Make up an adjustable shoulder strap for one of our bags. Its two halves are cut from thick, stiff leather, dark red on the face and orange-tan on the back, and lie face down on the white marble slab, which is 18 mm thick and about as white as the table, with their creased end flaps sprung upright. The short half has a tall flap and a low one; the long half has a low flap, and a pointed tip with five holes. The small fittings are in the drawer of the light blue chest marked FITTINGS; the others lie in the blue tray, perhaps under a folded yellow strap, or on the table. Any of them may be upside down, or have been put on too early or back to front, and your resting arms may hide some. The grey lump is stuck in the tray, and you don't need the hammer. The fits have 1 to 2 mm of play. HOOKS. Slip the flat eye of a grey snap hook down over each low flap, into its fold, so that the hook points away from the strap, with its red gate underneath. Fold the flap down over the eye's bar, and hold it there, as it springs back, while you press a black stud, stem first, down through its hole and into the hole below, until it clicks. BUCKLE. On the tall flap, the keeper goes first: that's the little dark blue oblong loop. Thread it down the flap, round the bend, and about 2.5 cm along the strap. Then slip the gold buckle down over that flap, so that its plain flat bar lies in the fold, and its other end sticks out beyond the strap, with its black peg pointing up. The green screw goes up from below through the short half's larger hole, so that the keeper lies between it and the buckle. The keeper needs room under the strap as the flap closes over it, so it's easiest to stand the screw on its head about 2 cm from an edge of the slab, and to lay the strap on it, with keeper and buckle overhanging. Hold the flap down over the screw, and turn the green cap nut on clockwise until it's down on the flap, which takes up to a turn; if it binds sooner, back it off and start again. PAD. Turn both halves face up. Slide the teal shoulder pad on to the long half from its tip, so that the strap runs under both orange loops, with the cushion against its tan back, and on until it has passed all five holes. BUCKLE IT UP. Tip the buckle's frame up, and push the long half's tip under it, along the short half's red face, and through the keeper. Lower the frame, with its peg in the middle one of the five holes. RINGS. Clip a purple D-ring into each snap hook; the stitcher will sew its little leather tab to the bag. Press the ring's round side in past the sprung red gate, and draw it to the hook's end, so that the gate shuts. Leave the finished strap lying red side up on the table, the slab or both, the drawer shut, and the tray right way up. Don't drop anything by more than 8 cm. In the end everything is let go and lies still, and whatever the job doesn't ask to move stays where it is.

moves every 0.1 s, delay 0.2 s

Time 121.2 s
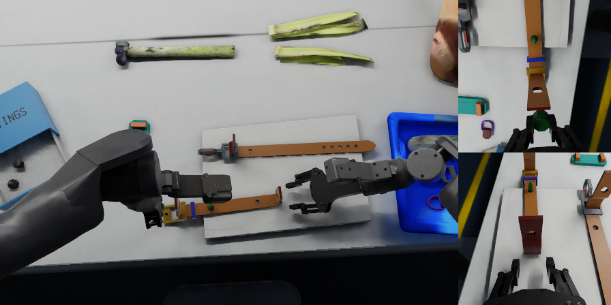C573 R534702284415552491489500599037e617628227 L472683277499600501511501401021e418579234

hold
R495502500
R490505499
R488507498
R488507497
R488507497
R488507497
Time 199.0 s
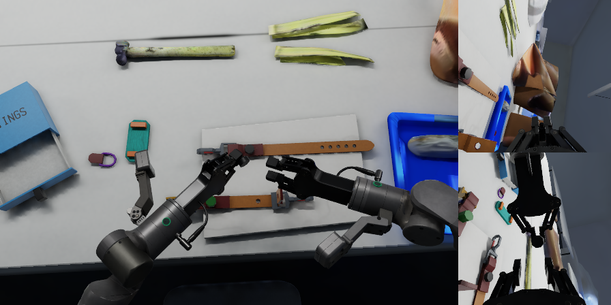C573 R520668291408519536495407536033e626612219 L510670300570514570493404526007e429679183

R501496496511494501500 L501502500
R501497495510495501500e500508499
R501500497505498500500e501506498
R501502499
hold
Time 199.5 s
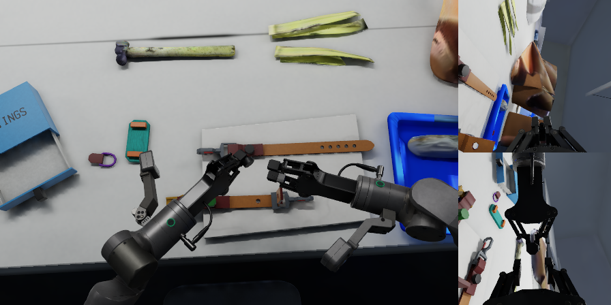C573 R520666290406513531494403523033e626613219 L511670300570513570492404525007e432680183

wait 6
R492501502501502500500
R486502504503503500500
R483501501502502501500
R487502502
R489501502
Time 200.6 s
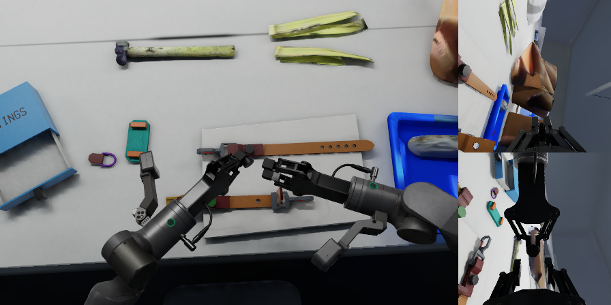C573 R517668291407512535494402520033e625614220 L511670300570513570492404526007e432680183

R491500503501501500500
R494500502
R494500501
R493500502
R493500503
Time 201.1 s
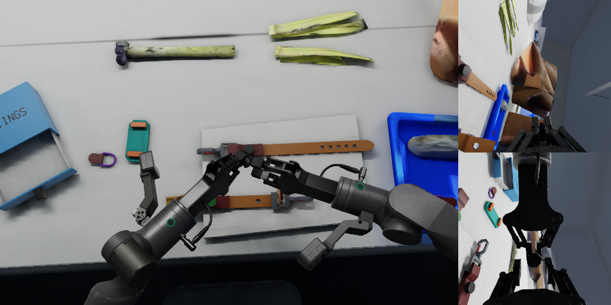C573 R513668292407512536495402519033e624615223 L511670300570513570492404526007e432680183

R494501502
R497500501500500501475
R499500501499500501475
R500500501499500500485
R500500500500500500490
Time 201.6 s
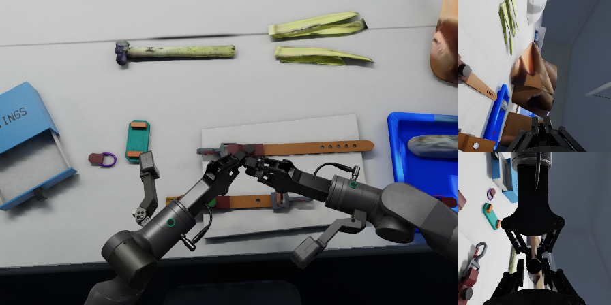C573 R510668293407511536496402519021e622616225 L511670300570513570492404526007e432680183

R500500500500500500490
R500500500500500500490
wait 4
L500499500500500500514
L500499500500500500514
L500500500500500500512
hold
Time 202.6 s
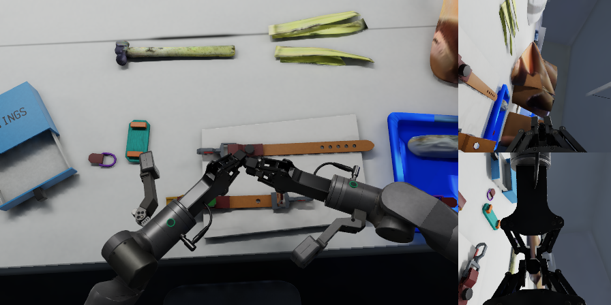C573 R510668293407511536496402519019e622616225 L511670300570513570492404526013e431680182

hold
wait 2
R504502498492500498490 L489499490
R508505497484501497490 L478497479
R509503497485501497490 L469500483500499503480
R507502496488501497490 L465504491501498506480
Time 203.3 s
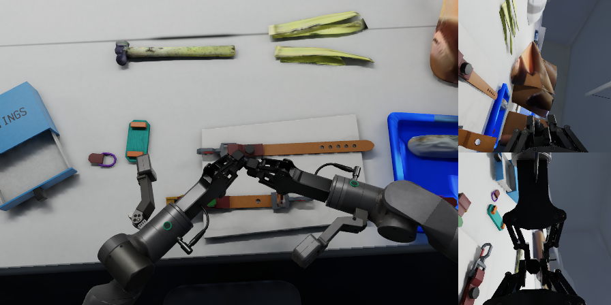C573 R511670293408516535494404528019e623615224 L508669298570513570491404526020e430679180

R506502497489501498490 L463506496501498507489e487494484
R504500498493501499490 L477504497500499504500e497498488
R504501498493501499490 L476503498500498503500
R506503497490502498490 L470503496501498505500
R507503496489502497490 L462506496501497507500
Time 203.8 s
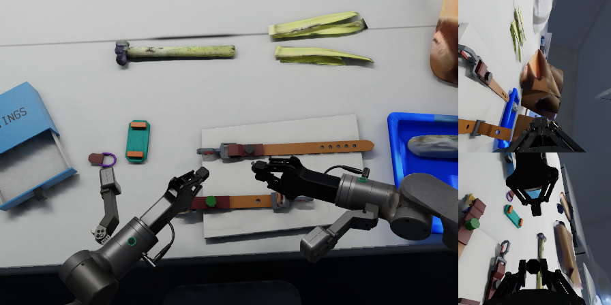C573 R515671292410528533490412547019e625612222 L493671293567518572498403525000e423676172

R504500498494501498490 L477504497500498504500
R504500499494501498490 L477504497500498504500e499498490
R505503498490502498490 L470504496500498506500e497496488
R507503498489503498490 L462506497501497507500
R504502498493502498490 L477504498501498505500
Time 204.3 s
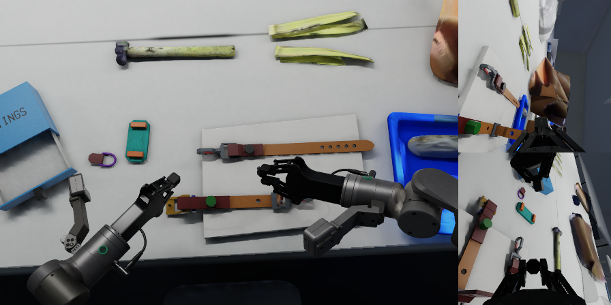C573 R517673290412537530488422561019e626610220 L479673291562523575506403525000e418673166

R504501498493502498490 L477505498500498505500
R505502497490503497490 L470505496500498507500
R507503498490504497490e503501495 L463507496500497509500e495494488
R504501499494502498490e502503496 L477505497500498505500e502499492
R504501498493503498490 L477504498500498505500
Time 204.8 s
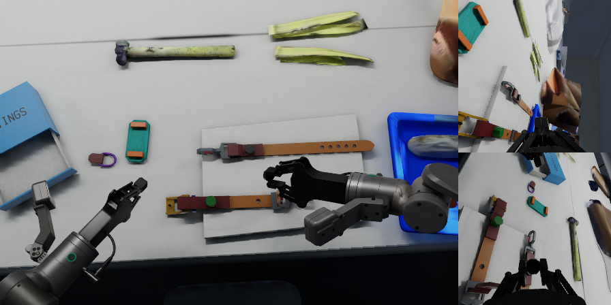C573 R520675289416547527487434574019e626608219 L464676290556530577516405525000e414669161

R506503498490504497490 L470507497500498508500
R506502497490504497490 L462509496500497510500
R504500499495502498490 L476506497499498506500
R504499499494503498490 L476507497499498507500e499498495
R506500498491505497490 L470509497499498510500e499497494
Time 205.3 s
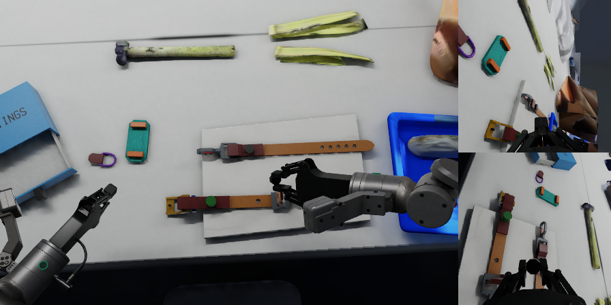C573 R523677288420555524488447584019e627608218 L450678288549537579527407526000e411667157

R506500498490505497490 L463510497499497511500
R503499499494502498490 L477506497500498507500
R504499499494503497490 L477508497499498508500
R506500498490506496490 L471511496498498512500
R505499498490505497490 L469510497498498512500
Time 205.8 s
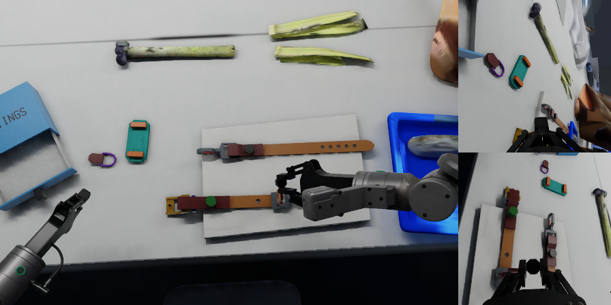C573 R526678287424562520492460591019e627607218 L436682286540545580539413529000e409664154

R507499498490506496490 L470512497498498514500
R509501497487508494490 L467515496497497517500
R505499498492505496490 L480510497498498511500
R504501499492506496490 L484509498498499511500
R508506497488509494490 L479512497497498516500
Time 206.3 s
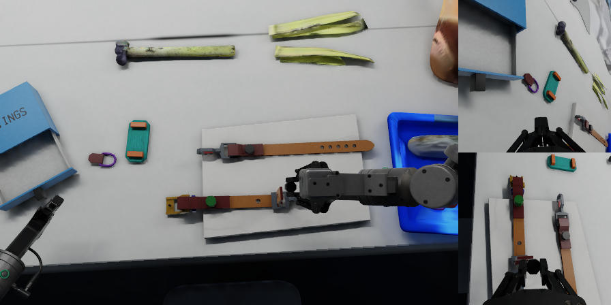C573 R530679285432572515500479598019e627605219 L421688284524556579557426535000e406661153

R509509496487510493490 L480515497495498518500
R510511496487510493490 L485515497494499518500
R505507497492505496490 L488514499494500518500e495499510
R501502500 L491513499494500517500e496501512
Re501505499 L495513500494500517500
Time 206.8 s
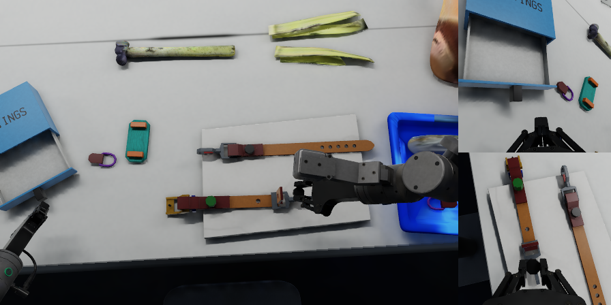C573 R534683283443582509514499599019e625603221 L411695282503567574574449543000e402658154

Re501505499 L497513501493500517500
L502507501496500509500
L502506502496501508500
L498509500495500511500
L500508501495500510500
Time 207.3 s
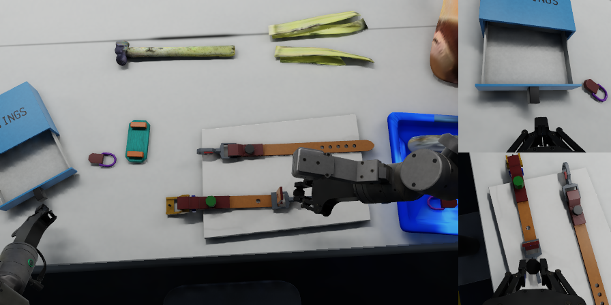C573 R535683283443582508515500599019e625604222 L408701282484574566584475549000e400658161

L501505501497500505500
L501504502497501505500
L499506500496500507500
L500507501496500508500
L501508501495501508500
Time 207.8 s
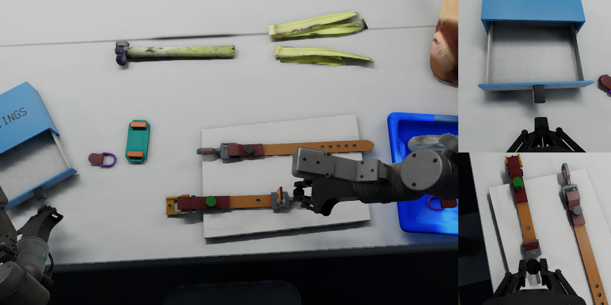C573 R534683283443582509515500599019e625604222 L407705282473576560586490550000e400660167

L502505501497501505500
L502501501
hold
hold
hold
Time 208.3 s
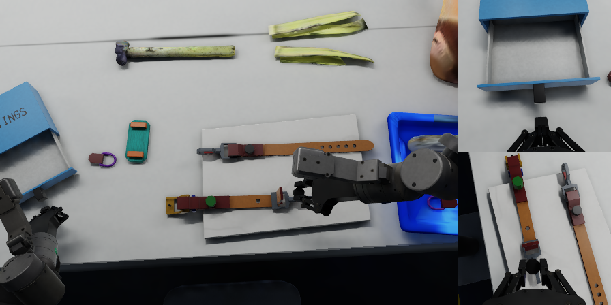C573 R534683283443582509515500599019e624604222 L407707282467576556587501550000e401661172

R492501501500500499490 L496502508
R484502501 L492504516
R479503500 L486502526
R480505499500499499490 L484500531
R486504499 L488499523
R486504498 L488499524
R484505498 L485499529
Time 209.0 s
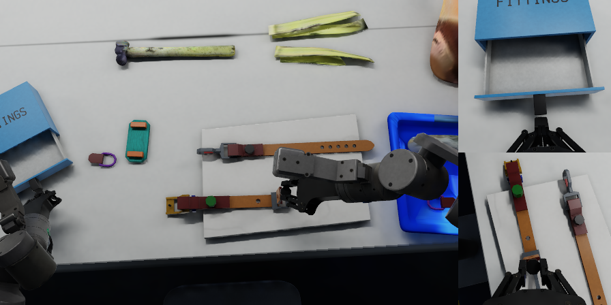C573 R528684284445583509515499599019e622605226 L402708291467576556587501550000e401662179

R487505498 L487498524
R488508498 L488498523
R485511499 L487500526
R485515498 L488498522
R487517498 L492498515
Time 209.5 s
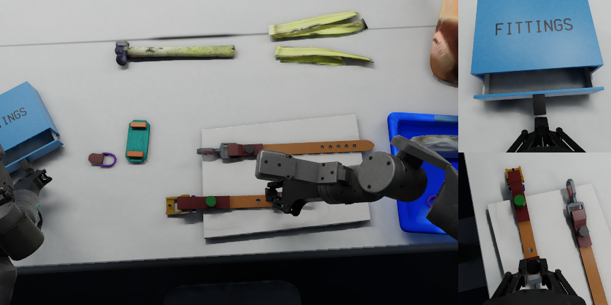C573 R521687284445583509515499599019e619606230 L395708303467576556587501550000e401662188

R492518498 L501493500
R495516498e496512503 L506487489
R497514498e498511502 L508486486
R497508498 L504492491e503504493
R498508499 L501497497e504504497
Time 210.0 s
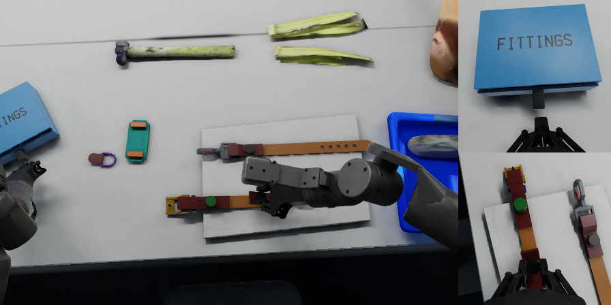C573 R517695284445583509515499599019e615610234 L394705304467576556586500550000e402661191

R499510500
R499510499
R499509499
R499508499
R500507499
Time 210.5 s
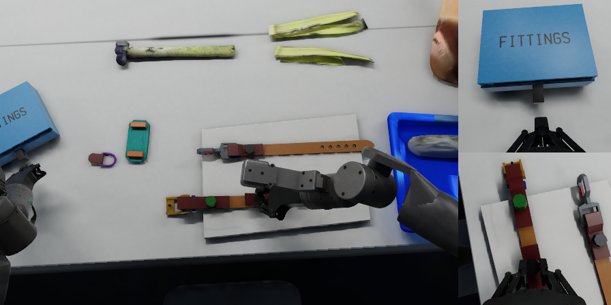C573 R517699283445583509515499599019e615613234 L395703303467576556586501550000e402662189

R500507499
R499507499
R499507499
R500504499
R500502499
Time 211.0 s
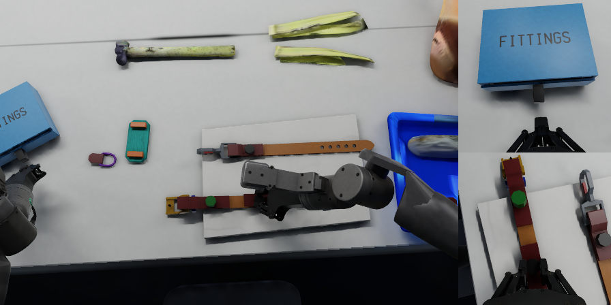C573 R517702283445583509515499599019e614614235 L395703303467576556587501550000e402662189

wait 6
R500502500
R500503500
R500504500
R500504500
R500504500
R500505500
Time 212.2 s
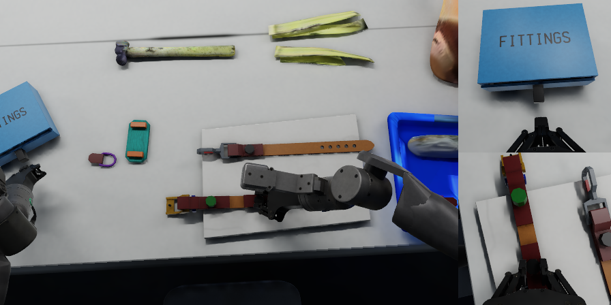C573 R517704283445583509514499599019e614615235 L395703303467576556587501550000e402662189

R501505499
R501503499
R501502499
R501502499
R501502499
R501502499
R501502499
R501502499
R501502499
R501502499
R501502499
R501502499
R501502499
R501501499
R501500499
R501500499499500500514
R501500499499500500505
